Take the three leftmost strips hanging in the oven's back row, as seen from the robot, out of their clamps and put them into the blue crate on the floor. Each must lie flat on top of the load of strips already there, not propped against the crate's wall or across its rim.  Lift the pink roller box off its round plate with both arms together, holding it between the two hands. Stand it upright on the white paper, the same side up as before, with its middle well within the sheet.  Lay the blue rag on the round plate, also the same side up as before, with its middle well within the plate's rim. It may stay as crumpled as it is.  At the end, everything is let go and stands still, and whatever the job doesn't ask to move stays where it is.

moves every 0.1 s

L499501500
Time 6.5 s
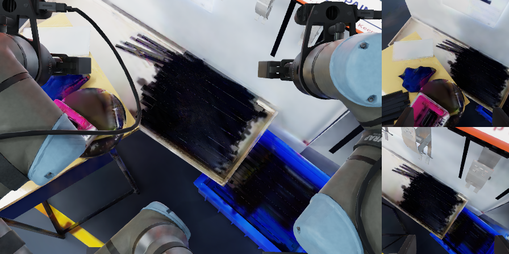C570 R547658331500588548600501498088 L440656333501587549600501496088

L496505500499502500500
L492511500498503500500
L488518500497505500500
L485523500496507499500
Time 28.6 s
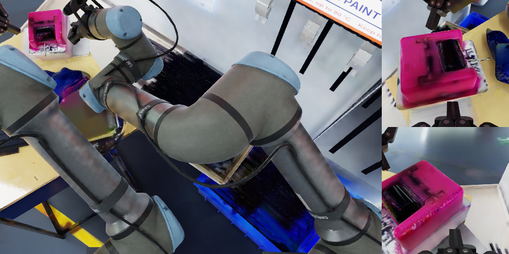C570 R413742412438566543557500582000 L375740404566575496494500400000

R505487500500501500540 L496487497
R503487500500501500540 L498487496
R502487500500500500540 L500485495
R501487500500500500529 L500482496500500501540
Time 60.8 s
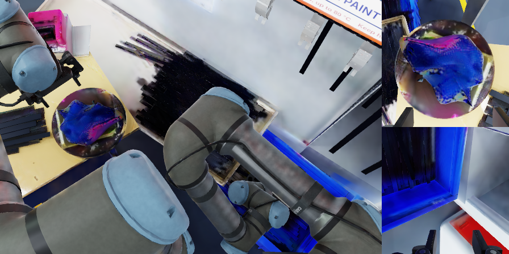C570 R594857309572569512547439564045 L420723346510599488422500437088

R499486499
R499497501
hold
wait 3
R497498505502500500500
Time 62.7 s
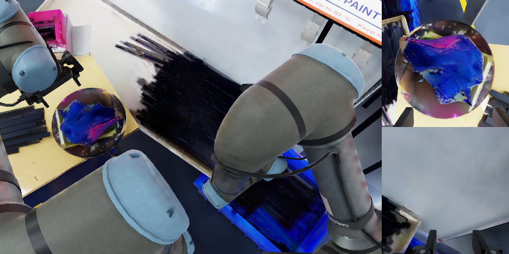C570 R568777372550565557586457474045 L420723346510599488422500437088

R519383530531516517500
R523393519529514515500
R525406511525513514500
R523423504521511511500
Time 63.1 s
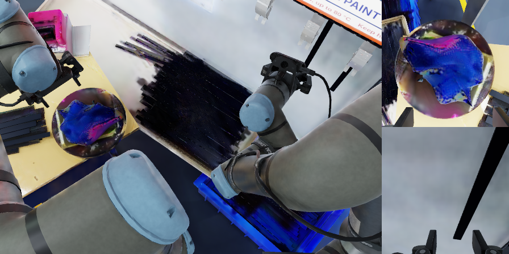C570 R575739379549553569585488448045 L420723346510599488422500437088

R519442500515508509500
R513466498509505505500
R506485499504502502500
R502498499
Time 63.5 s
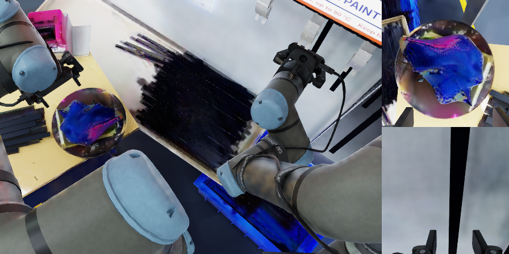C570 R579727379550548572582500443045 L420723346510599488422500437088

hold
hold
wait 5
R503502504
R505505507
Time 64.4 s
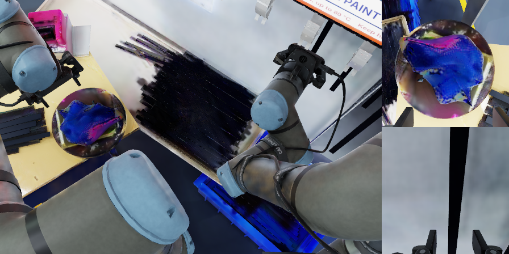C570 R580728380550548572582499443045 L420723346510599488422500437088

R507507510
R507507510
R505504507
R504504506500500501489
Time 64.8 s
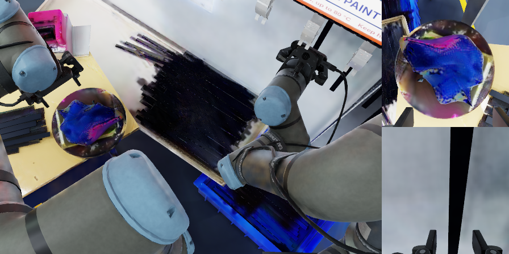C570 R582730383550548572582499443044 L420723346510599488422500437088

R504504506500500501489
R504504507500500501490
R502502504500500500466
R501500502500500500466
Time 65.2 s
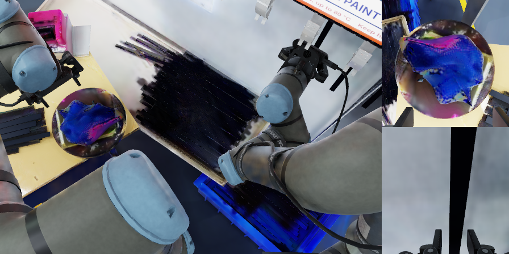C570 R583731385550549572582500443024 L420723346510599488422500437088

R500500500500500500468
R500500500500500500485
R500500500500500500486
R500500500500500500486
R500500500500500500486
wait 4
R500503500
R500506500
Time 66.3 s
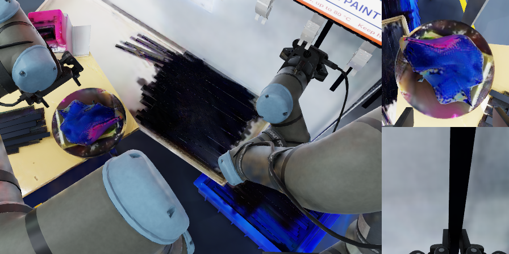C570 R583732385550549572582500443014 L420723346510599488422500437088

R500509500
R500509500
R500508500
R500507500
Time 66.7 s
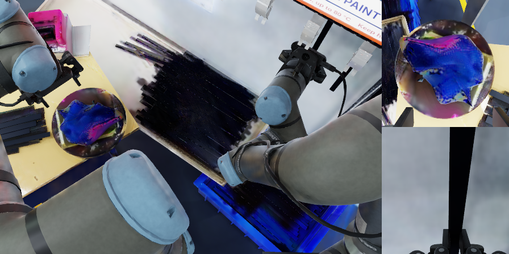C570 R583734385550548572582500443014 L420723346510599488422500437088

R500505500
R500505500
R500505500
R500505500
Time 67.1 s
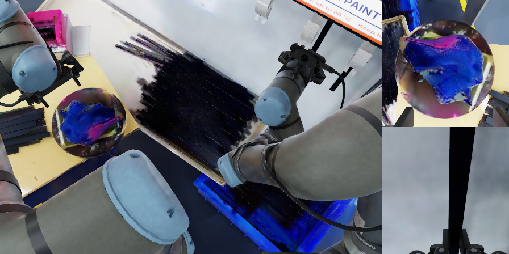C570 R583736385550549572582500443014 L420723346510599488422500437088

R500504500
R500504500
R500504500
R501503500
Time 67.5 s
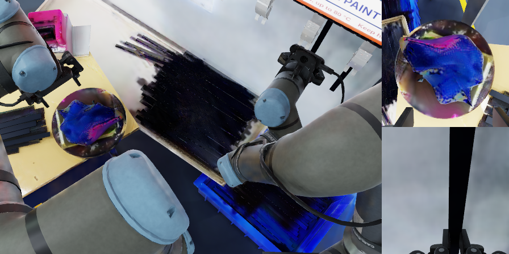C570 R583737385550549572582500443014 L420723346510599488422500437088

R501503500
R500503500
R500504500
R500503500
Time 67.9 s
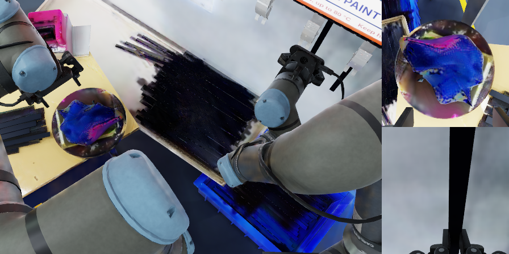C570 R583738385550549572582500443014 L420723346510599488422500437088

R500503500
R500503500
R500503500
R500503500
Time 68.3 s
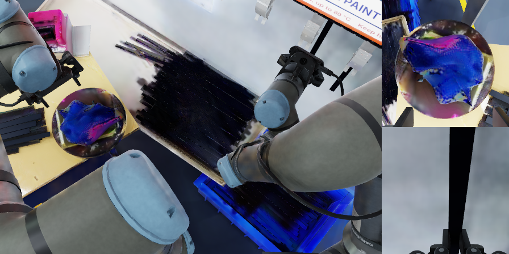C570 R583739385550549572582500443014 L420723346510599488422500437088

R500502500
hold
hold
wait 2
R494520493493497495490
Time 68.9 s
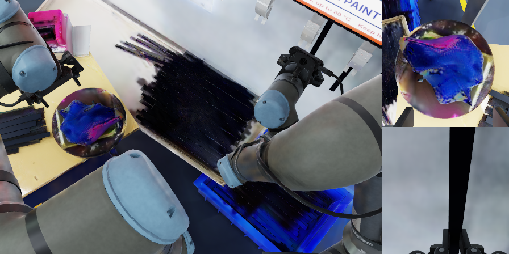C570 R583740385550549571582499443014 L420723346510599488422500437088

R483568472474488483490
R476622437451477468490
R484594447461481475490
R497596426455478469490
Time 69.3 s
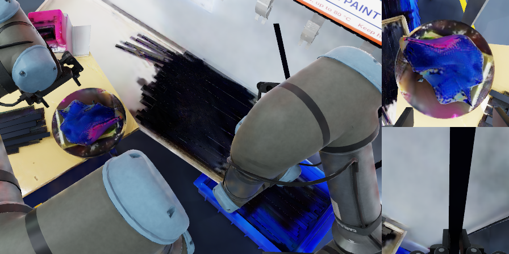C570 R577773367554562557584452474014 L420723346510599488422500437088

R514590409449474464490
R513576419456478468490
R522545433465482475490
R519524454476488482490
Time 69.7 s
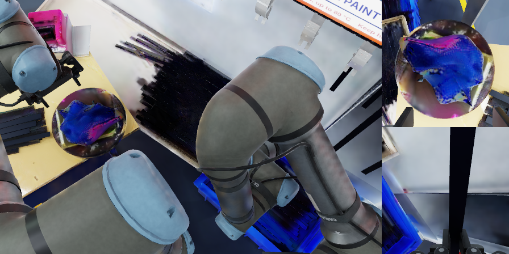C570 R584798340566564540558423526014 L420723346510599488422500437088

R517519462480490485490
R504504491496498496490
hold
hold
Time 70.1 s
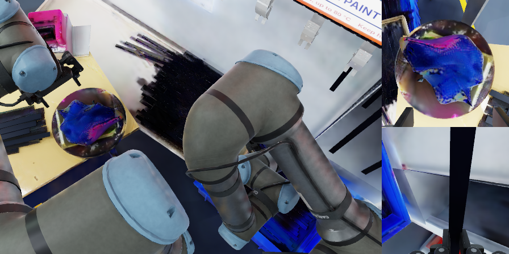C570 R587801334569562537550422537014 L420723346510599488422500437088

hold
hold
R504506497496500498490
R513523490488499494490
R525546477476498488490
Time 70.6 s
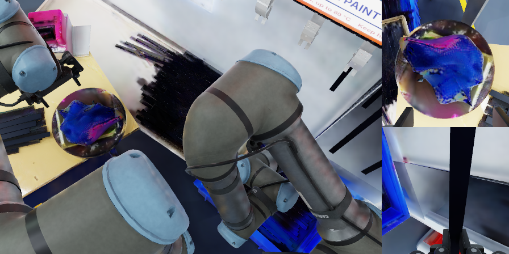C570 R590805332572561532546423544014 L420723346510599488422500437088

R538565463466498484490
R546573450459499482490
R550572441456500484490
R547563438458501487490
